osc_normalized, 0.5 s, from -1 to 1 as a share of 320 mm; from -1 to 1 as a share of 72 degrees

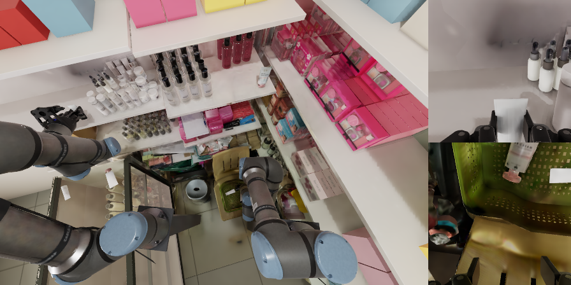R 334 -139 -710, 50 3 -86, -33 93 -16, 69. L 456 708 80, 86 34 -39, 35 -94 -6, 29. Camera 76 2 650, 41 9 -91, 9 -99 -6

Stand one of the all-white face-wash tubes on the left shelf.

[-0.082, -0.039, -0.120, 0.047, 0.149, -0.146, -0.58, 0.000, 0.000, 0.001, 0.000, 0.000, 0.000, 1.00]
